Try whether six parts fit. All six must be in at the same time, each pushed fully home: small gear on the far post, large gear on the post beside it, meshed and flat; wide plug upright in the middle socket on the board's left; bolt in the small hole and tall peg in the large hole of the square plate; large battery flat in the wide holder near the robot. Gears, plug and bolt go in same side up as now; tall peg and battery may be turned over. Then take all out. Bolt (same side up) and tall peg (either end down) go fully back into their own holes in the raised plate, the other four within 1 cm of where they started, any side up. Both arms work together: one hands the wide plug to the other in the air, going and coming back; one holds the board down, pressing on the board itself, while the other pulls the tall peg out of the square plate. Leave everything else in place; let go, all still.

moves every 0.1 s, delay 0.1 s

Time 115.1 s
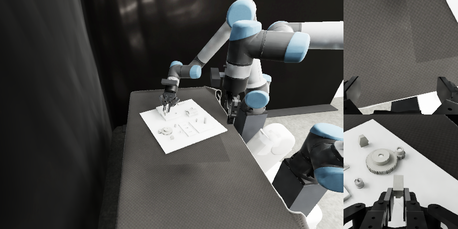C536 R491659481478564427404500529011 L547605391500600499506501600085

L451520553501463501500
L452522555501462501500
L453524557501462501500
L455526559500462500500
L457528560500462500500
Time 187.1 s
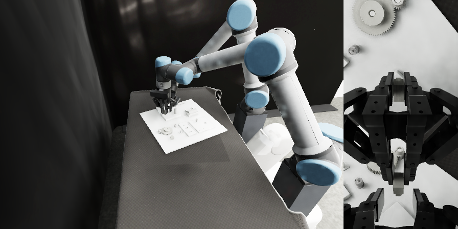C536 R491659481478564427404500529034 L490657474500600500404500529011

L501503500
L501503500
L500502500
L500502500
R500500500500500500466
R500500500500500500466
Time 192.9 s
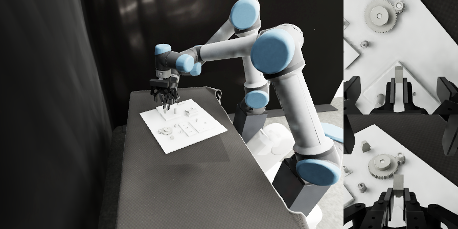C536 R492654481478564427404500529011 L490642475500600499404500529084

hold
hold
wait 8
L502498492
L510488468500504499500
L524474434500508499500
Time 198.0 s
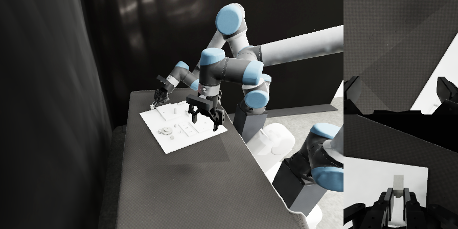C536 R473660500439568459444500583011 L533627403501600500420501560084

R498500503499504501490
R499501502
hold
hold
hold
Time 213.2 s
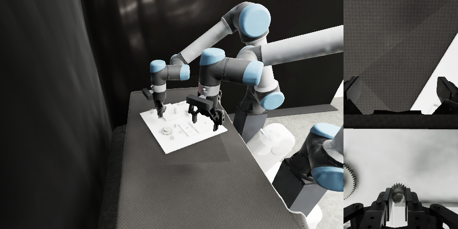C536 R483661475500600500456500590015 L533627403501600500420501560084

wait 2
R499504499
R499508499
R499512500
R500515500
R501514500
R501514500
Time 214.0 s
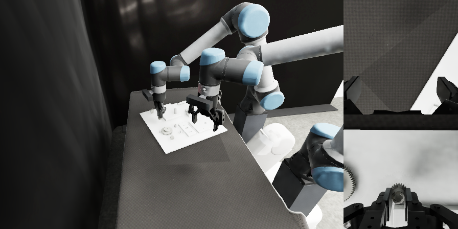C536 R483663475500600500456500590015 L533627403501600500420501560084

R501515500
R501514500
R501512500
R501511500
R501510500
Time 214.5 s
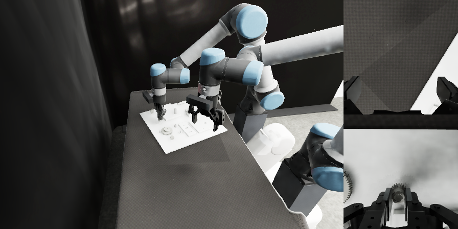C536 R483666475500600500456500590015 L533627403501600500420501560084

R501509500
R501508500
R501506500
R501505500
R501504500
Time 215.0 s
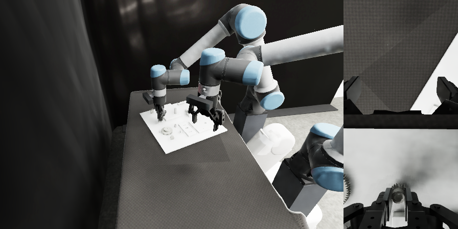C536 R483668475500600500456500590015 L533627403501600500420501560084

R501504500500500499517
R501504500500500499517
R501503500500500499517
R501501500500500499517
R500500500500500500510
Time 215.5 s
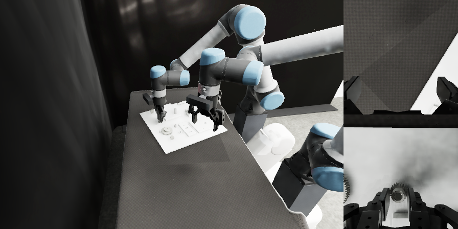C536 R483669475500600500456500590027 L533627403501600500420501560084

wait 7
R500493500
R500488500
R500483500500500500519
R500479500500500500519
R500482500500500500519
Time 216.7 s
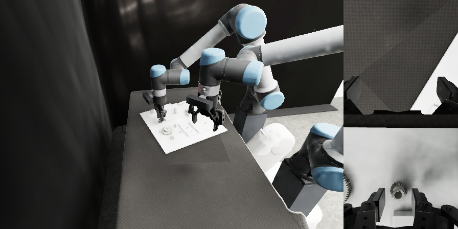C536 R483667475500600500456500590032 L533627403501600500420501560084

R500487500500500500518
R500491500500500500505
R500495500
R500497500
hold
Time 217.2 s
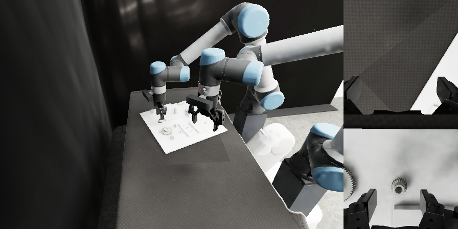C536 R483663475500600500456500590050 L533627403501600500420501560084

hold
hold
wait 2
R509503476
R528505434
R540506414
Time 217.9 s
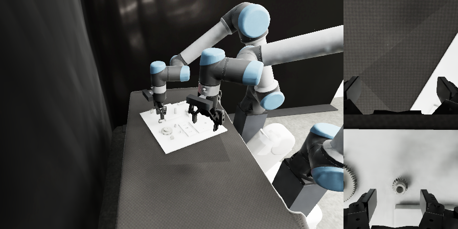C536 R483663473500600500456500590050 L533627403501600500420501560084

R536506424
R528504446
R517503469
R510502485
R505501493
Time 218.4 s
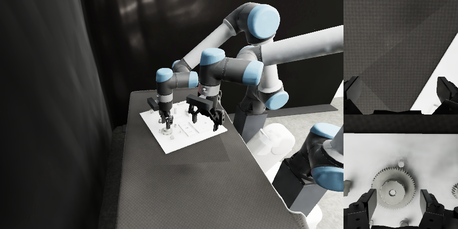C536 R492664453500600500456500590050 L533627403501600500420501560084

R503501497
R502500499
hold
hold
hold
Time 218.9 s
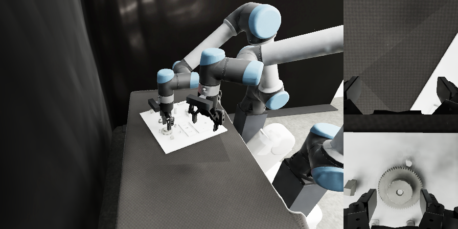C536 R492664453500600500456500590050 L533627403501600500420501560084

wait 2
R499504501
R499507501
R500511501
R500514501
R501514501
R501513501
R501511501
R500510501
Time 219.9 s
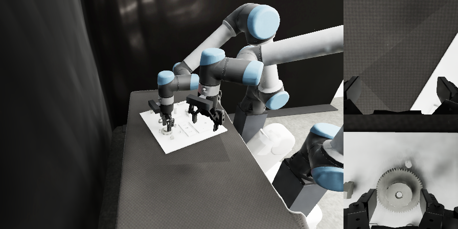C536 R492667453500600500456500590050 L533627403501600500420501560084

R500508501
R500507500
R500506500
R501505500
R501504500500500499460
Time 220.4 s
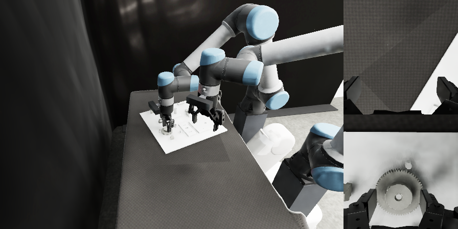C536 R492668453500600500456500590050 L533627403501600500420501560084

R501504500500500499460
R501504500500500499460
R500503500
R500502500500500500464
R501499501500500500469
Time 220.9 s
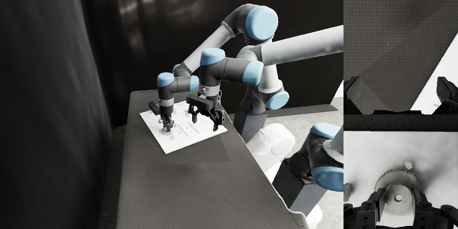C536 R492669453500600500456500590031 L533627403501600500420501560084

R501499501500500500469
R501499501500500500469
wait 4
R500499501
R500498501
R499498500
R499498500
R499496500
R499495500
R499494500
R498492500
R498491500
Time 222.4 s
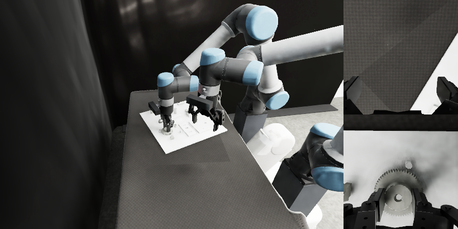C536 R493669453501600500456500590031 L533627403501600500420501560084

R498490500
R498489500
R498489500
R498489500
R498489500
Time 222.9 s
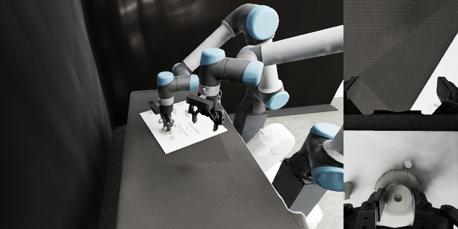C536 R493668453501600500456500590031 L533627403501600500420501560084

R498488500
R498488500
R498488500
R498488500
R498484500
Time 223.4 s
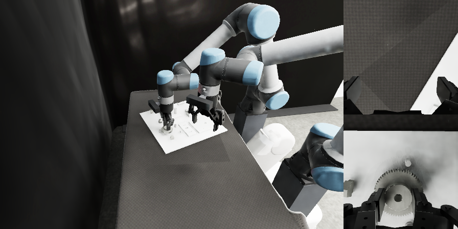C536 R493666453501600500456500590031 L533627403501600500420501560084

R498479499
R498480499
R498483499
R498487500
R498490500
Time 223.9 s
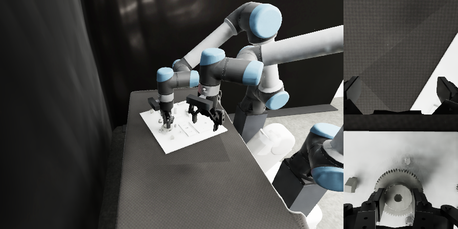C536 R493662453501600500456500590031 L533627403501600500420501560084

R498492500
R498493499
R498495500
R499498500
hold
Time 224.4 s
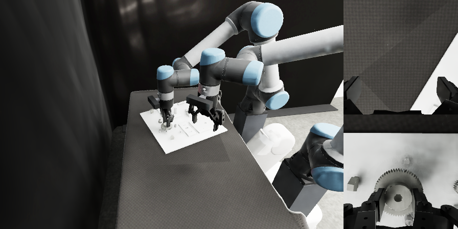C536 R492660453500600500456500590031 L533627403501600500420501560084

hold
hold
hold
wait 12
R482500514
R446501549
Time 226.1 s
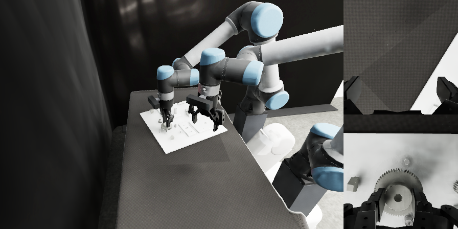C536 R492660453500600500456500590031 L533627403501600500420501560084

R414503586
R421502580
R426503582
R450502558
R469501538
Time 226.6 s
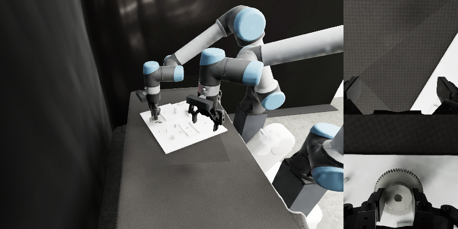C536 R473661472500600500456500590031 L533627403501600500420501560084

R482500521
R491499510
R495498504
R497498502
R498498501
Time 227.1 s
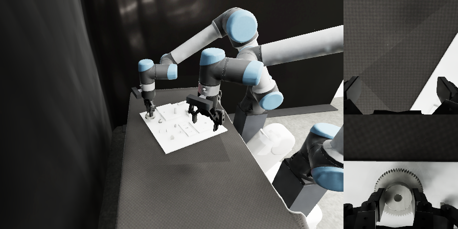C536 R468662480500600500456500590031 L533627403501600500420501560084

hold
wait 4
R501505499
R501509499
R501513499
R501516499
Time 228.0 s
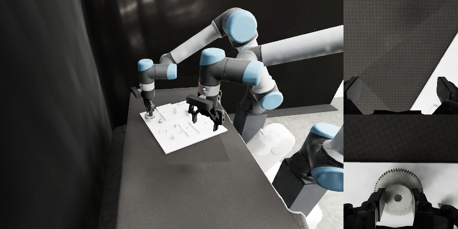C536 R467662480500600500456500590031 L533627403501600500420501560084

R501518499
R501518499
R501515499
R502512499
R502510499
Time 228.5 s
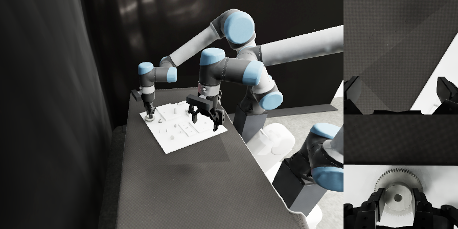C536 R467666480500600500456500590031 L533627403501600500420501560084

R502509499
R502508499
R502507499
R501505499
R501504499
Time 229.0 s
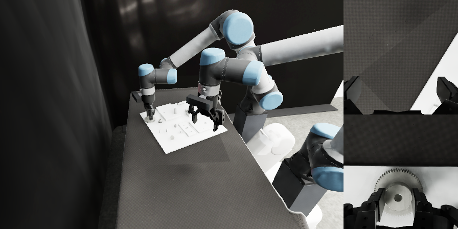C536 R467668480500600500456500590031 L533627403501600500420501560084

R501503499
R501502499500500499519
R501502499500500499519
R501501499500500499519
R501501499500500500519
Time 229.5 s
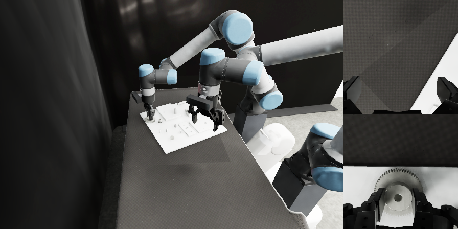C536 R467669480500600500456500590033 L533627403501600500420501560084

R501501499500500500515
hold
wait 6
R500493501
R500488500
R500486500500492500526
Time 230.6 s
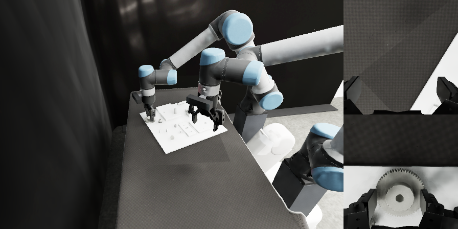C536 R468669479500600500456500590050 L533627403501600500420501560084

R499485500500484500526
R499485500500476500526
R498485500500470500526
R498485500500468500512
R498486500500466501500
